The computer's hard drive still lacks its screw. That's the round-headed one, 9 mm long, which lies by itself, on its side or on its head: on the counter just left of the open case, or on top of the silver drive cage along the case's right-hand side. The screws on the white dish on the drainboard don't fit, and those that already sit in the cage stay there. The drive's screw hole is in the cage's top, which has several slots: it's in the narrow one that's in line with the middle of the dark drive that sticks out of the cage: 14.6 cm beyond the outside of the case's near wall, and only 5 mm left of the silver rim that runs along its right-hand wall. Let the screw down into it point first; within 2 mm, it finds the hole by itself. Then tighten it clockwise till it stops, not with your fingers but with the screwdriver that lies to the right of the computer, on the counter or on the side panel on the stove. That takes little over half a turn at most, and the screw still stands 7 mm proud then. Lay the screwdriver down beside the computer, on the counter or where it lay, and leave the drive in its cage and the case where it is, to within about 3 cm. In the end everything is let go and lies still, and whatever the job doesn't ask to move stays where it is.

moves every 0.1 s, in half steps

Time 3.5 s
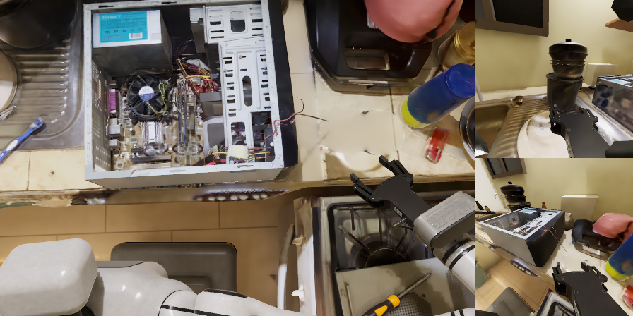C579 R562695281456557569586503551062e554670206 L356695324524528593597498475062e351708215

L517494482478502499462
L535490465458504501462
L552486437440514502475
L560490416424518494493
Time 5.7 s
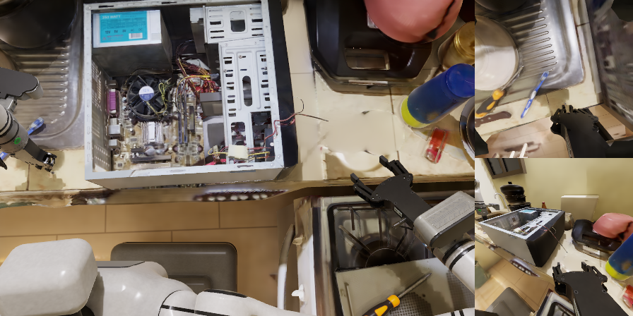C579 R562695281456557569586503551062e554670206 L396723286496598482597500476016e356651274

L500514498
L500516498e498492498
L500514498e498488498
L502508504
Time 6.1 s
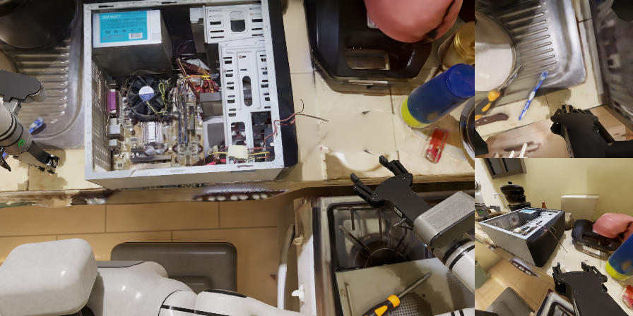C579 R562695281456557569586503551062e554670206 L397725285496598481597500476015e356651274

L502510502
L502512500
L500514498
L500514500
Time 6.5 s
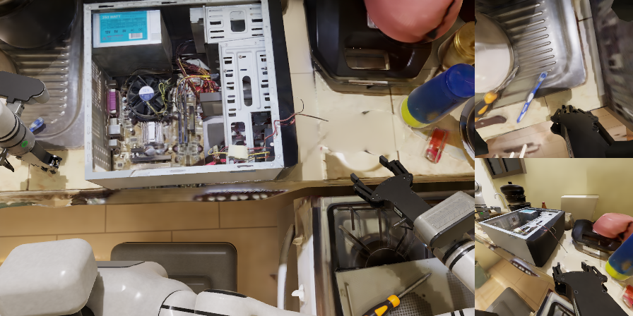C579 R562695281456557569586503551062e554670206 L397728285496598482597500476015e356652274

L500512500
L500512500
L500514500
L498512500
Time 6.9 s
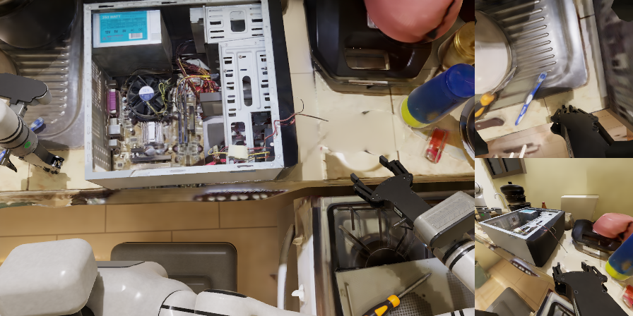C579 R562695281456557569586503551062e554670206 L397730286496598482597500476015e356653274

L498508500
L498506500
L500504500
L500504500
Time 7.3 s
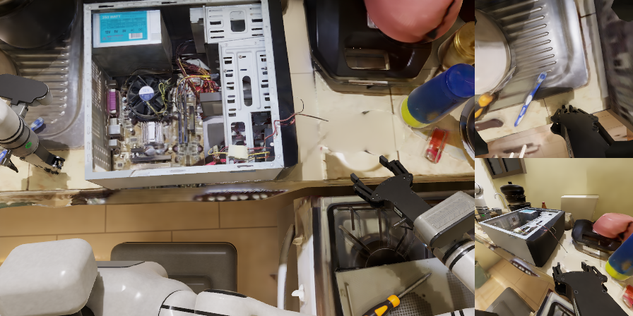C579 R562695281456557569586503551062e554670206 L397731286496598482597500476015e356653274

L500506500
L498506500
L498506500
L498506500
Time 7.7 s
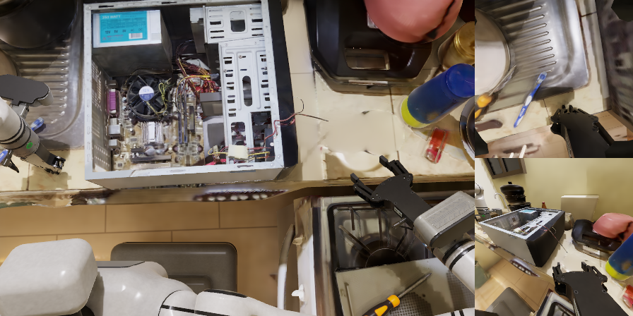C579 R562695281456557569586503551062e554670206 L397731286496598482597500476015e356654274

L500506500
L500500500
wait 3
L500500500500500500486
L500500500500500500486
L500500500500500500495
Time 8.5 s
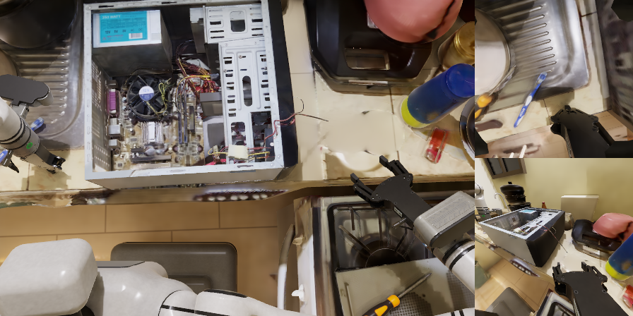C579 R562695281456557569586503551062e554670206 L397731286496598482597500476001e356654274

hold
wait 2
L500480500
L500460500
L502450504
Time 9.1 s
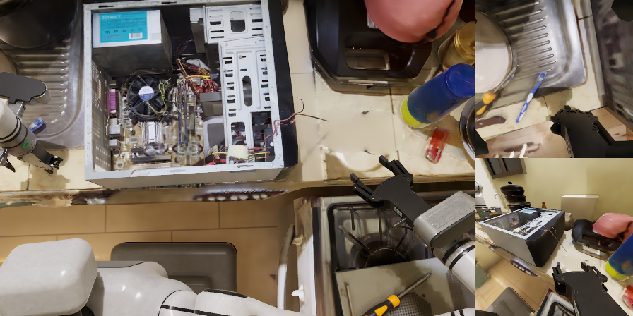C579 R562695281456557569586503551062e554670206 L397727285496598481597500475001e356651274

L500450504
L500460504
L500470504
L500484502
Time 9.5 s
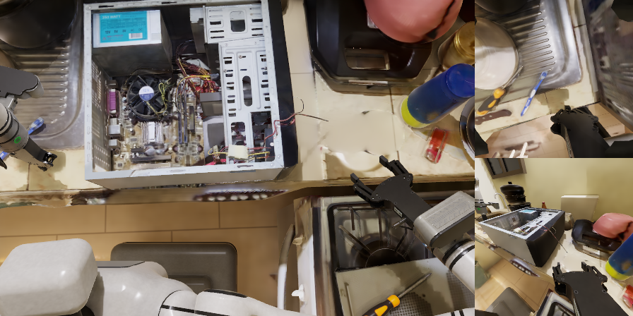C579 R562695281456557569586503551062e554670206 L398720286495598481597500475001e357647274

L500494500e498486498
Le496488498
hold
hold
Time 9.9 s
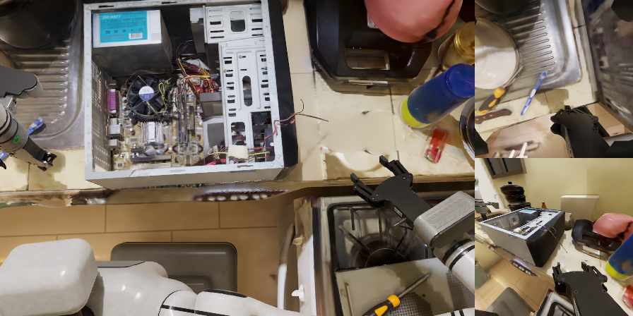C579 R562695281456557569586503551062e554670206 L398719285496598482597500476001e357645274

hold
hold
R494486502500498500474 L504468504506510490500
R488474502500494500474 L512436506513520482500
R480456503500490498484 L514400508519526473500
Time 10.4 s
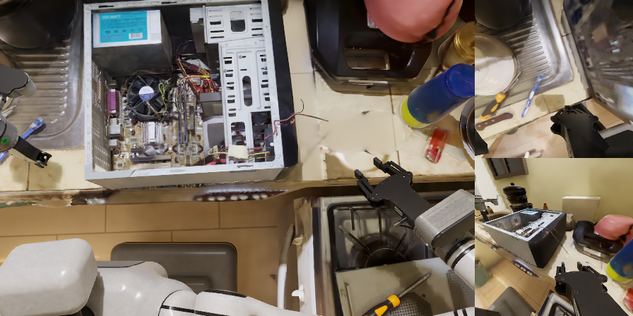C579 R560692281455558568584503553038e555668207 L400710286504599487593492465001e353642272

R478448505500488498500 L518380509523534467500
R476444507500486496500e510450504 L524378515525534467500
R476444507498488496500e508446502 L534386517525532467500
R476450507498490496500 L563404524525534463500
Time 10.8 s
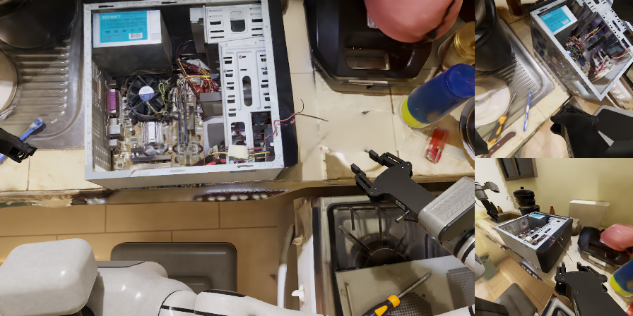C579 R555681283450559564580502560037e557659209 L408686289527596501576479439001e347634266

R472456509500488498500 L587420529525538461500e500492496
R464466513500486498500 L605430531525540459500e512506510
R459472517498486498500e502472508 L611432535525538459500
R453482519498484496500e502476506 L617450531523538463500
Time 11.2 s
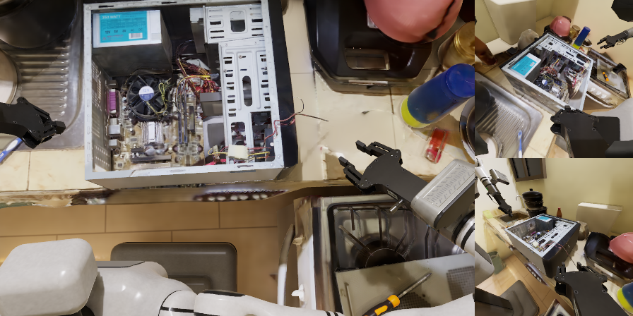C579 R547675285445560558573502568037e557654212 L429672296555584506547476415001e350636268

R455486523500486496500 L621464528521536465500
R451494527500486496500 L627488524517532468500
R447496528500484496500 L629506522515528472500
R445498528500484498500 L634518518513528472500
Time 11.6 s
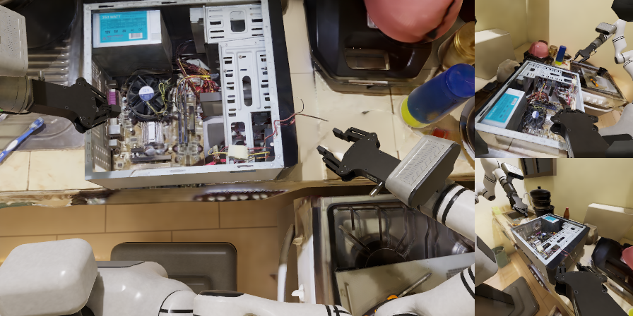C579 R537674290440562551566501575037e558653216 L454669302573569503521482404001e360644275

R445496528500484498500e501490520 L636520516513528472500
R445498528500484498500e499488520 L636522516513526474500
R447496526500484496500 L636520516513526474500
R447502524500484496500 L632528512511526476500
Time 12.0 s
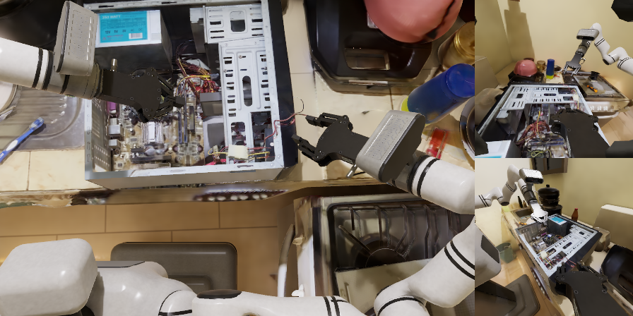C579 R526674296436563544557501582037e558652221 L480673306584554495498493400001e376653279

R445504522502482498500 L630536508511524476500
R454508517500484498500 L606542497507518482500
R462510513500486498500 L584548488500510490500
R472508509500490500500 L558536490500506494500
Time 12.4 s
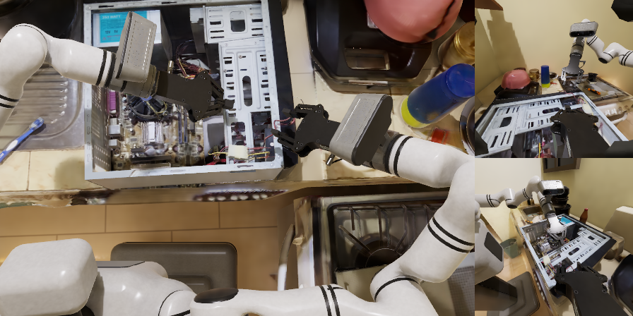C579 R518676298433564537549501587037e557652227 L500681307588545488486500401001e393658278

R480506505500494500500 L540526491500506496500
R490502504e500496498 L520512497
R496500502 L508504496
L504498498
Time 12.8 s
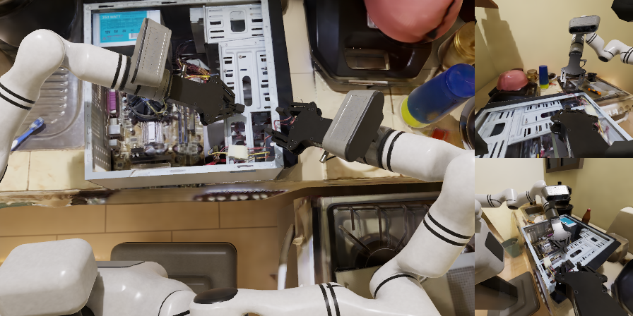C579 R516677299432564536547501588037e557652228 L503683306589544486484501401001e397658277

hold
hold
hold
hold
L502506500
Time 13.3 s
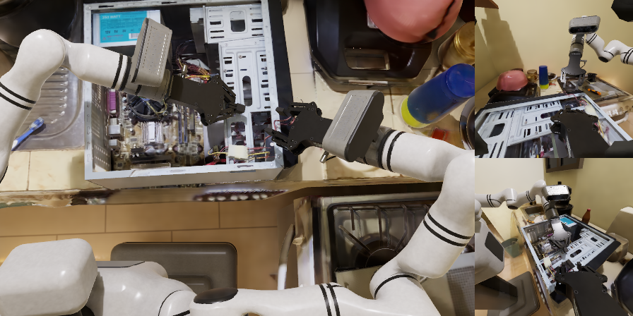C579 R516677299432564536547500588037e557652228 L504683306589544486484500401001e398658277

L504510498498498498500
L504514498
L500518498
L500514500
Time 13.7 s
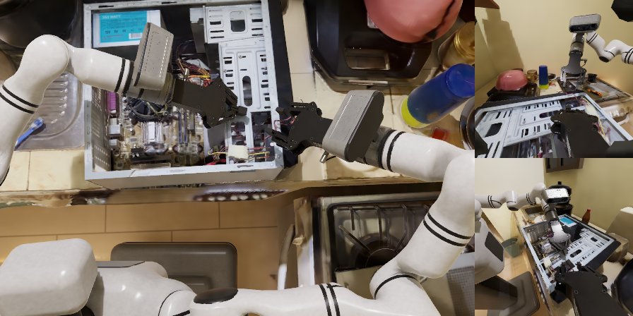C579 R516677299432564536547500588037e557652228 L504685305589543486485500401001e397660277

L500510502
L500510502
L500508500
L498508502
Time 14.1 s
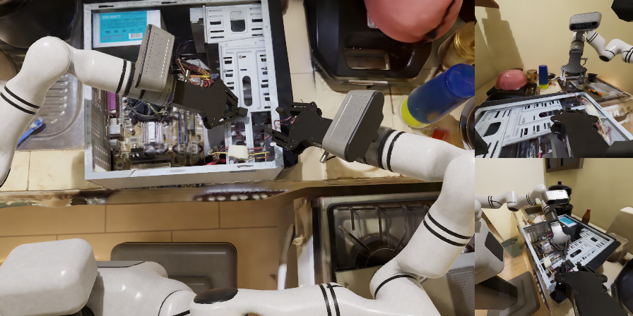C579 R516677299432564536547500588037e557652228 L505686305589543486485500401001e397661277

L498508502
L498508502
L498508502
L498508502
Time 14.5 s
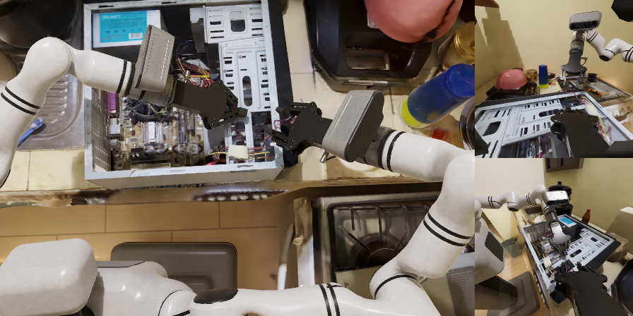C579 R516677299432564536547500588037e557652228 L505687305589543486485500401001e397661277

L498508502
L498508502
L500508502
L500508502
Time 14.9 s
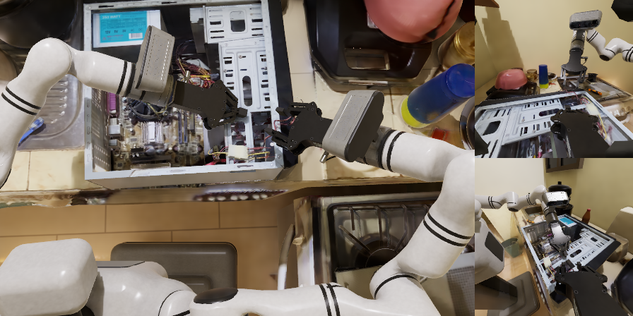C579 R516677299432564536547500588037e557652228 L505687305589543486485500401001e397662277

L498506502
L500500500
hold
hold
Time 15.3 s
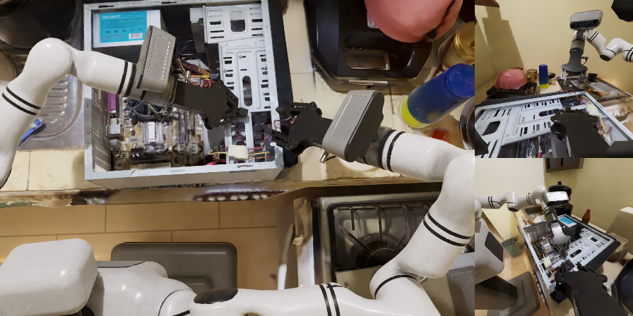C579 R516677299432564536547500588037e557652228 L505687305589543486485499401001e397662277

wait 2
L500500500500500498514
L500500500500500498513
L500502502500500500509
hold
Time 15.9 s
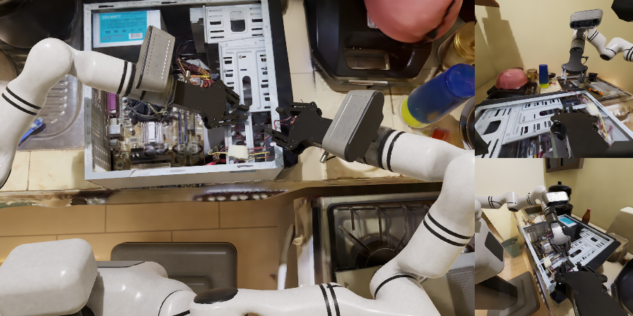C579 R516677299432564536547500588037e557652228 L505687306589543487485500401013e397662277

hold
hold
hold
L492494500
L486488502
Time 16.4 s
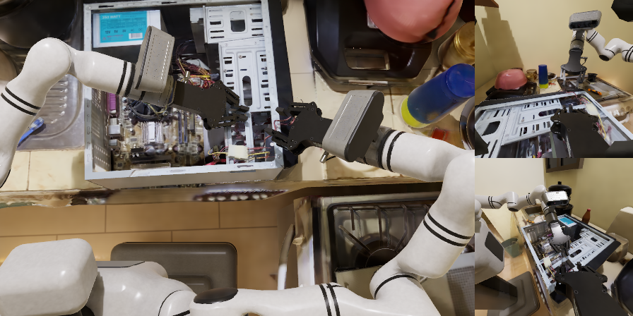C579 R516677299432564536547500588037e557652228 L504687305589543486485500401013e395662277

L462470509500496500511
L442454512500492500511
R498504502500496500500 L414444516502488500507
R494508506502490500500 L396444515504484500500
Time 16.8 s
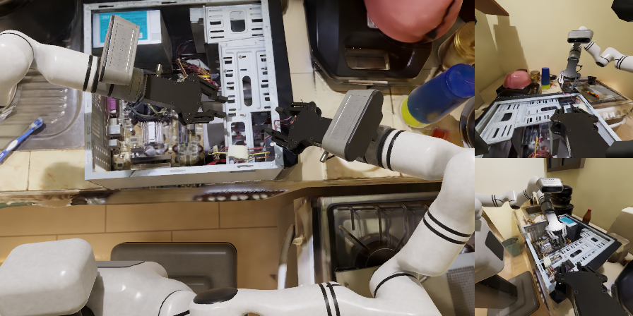C579 R516677299432564535545500589037e557652229 L492676306590542491491498400023e382663278

R490510510500486502500 L378458506506480502500
R488514510500484504500 L370474498504478502500
R486512512500482504500 L368482496504478502500
R484514512500482504500 L368484494504478502500
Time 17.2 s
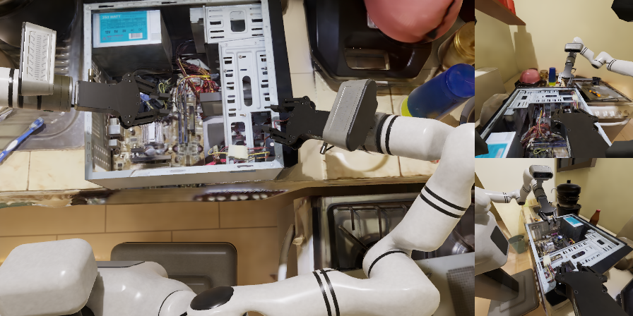C579 R514680301427563526534500594037e555652237 L467670304590543504505499400023e358666273

R484512512502480504500 L366484490502478502500e399520447
R484514510500480504500e483486546 L366488490502478502500e408518439
R486510510498486502500e485484538 L370492490502478502500
R490502510500490502500 L370490488500478502500
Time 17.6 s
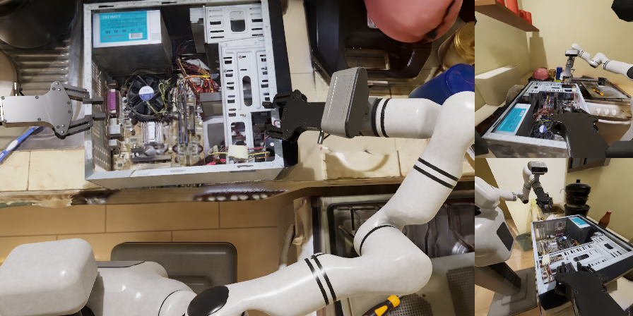C579 R511683303424562518523500597037e552651245 L441666301589542518520500402023e340668261

R492502506502490502500 L388492491500480504500
R492504504500492502500 L408496493500482504500
R496502502 L434498494500488502500
L454500497498492502500
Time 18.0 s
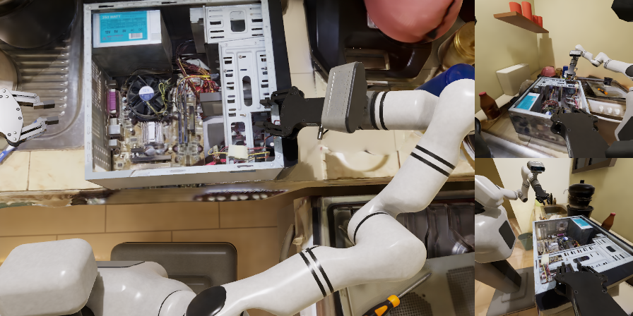C579 R511683304423562515519500598037e550650249 L425664300586543527530500404023e330668251

L476500499
Re504494492 L490500502
Re504494492
R500496502
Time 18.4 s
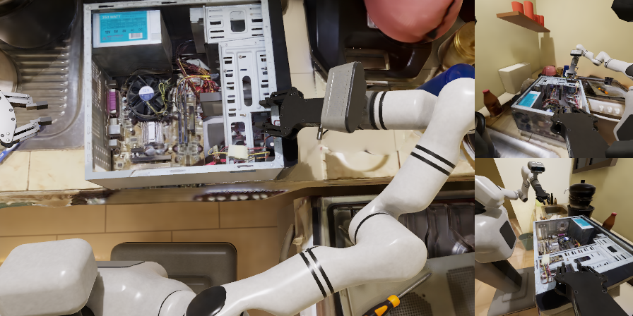C579 R510684304423562514518500598037e550649249 L423664299586544528531500405023e329668249

hold
hold
hold
hold
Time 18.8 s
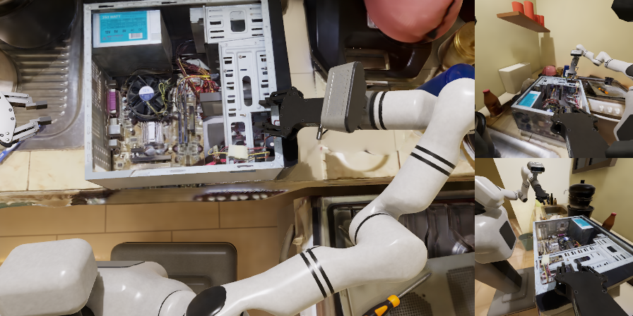C579 R510684304422561515518500598037e550649249 L423664300586544528531500405023e329668249

hold
hold
R496502500500500500479
R492504502500500500479
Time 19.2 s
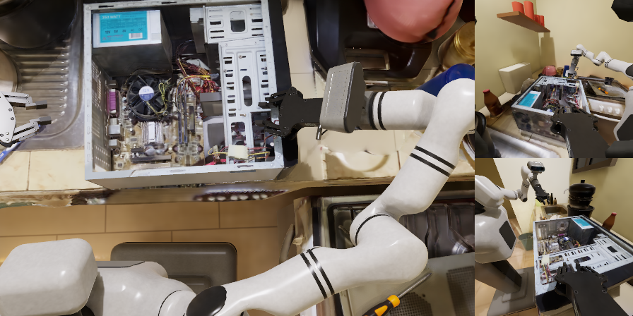C579 R510684304423562515518500598024e551649248 L423664300586544528531500405023e329668249

R490504502500502500487
R492504502
R492504500
R490504502
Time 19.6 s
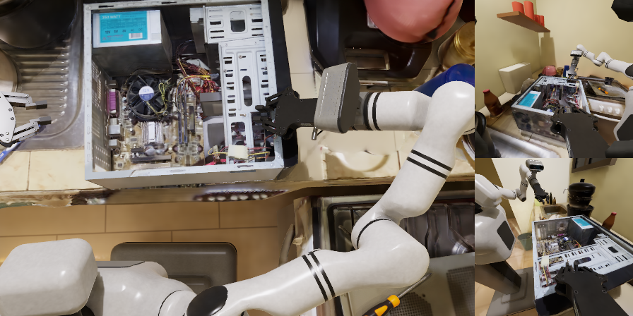C579 R508685305423562515519500598016e551650247 L423664300586544528531500405023e329668249

R488504502
R492504502
R492504502e502492494
R490504502e502492494
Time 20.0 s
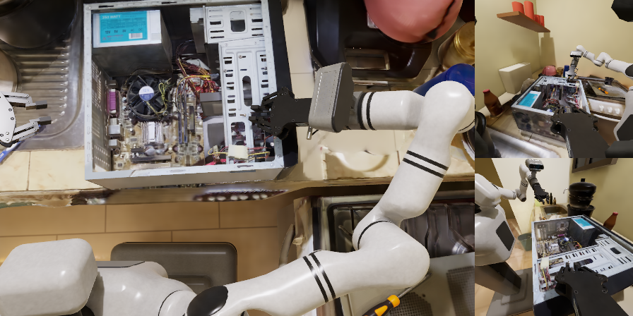C579 R506686305423562515519500598016e552651246 L423664300586544528531500405023e329668249

R490502502
R492502500
R492502502
R490504502
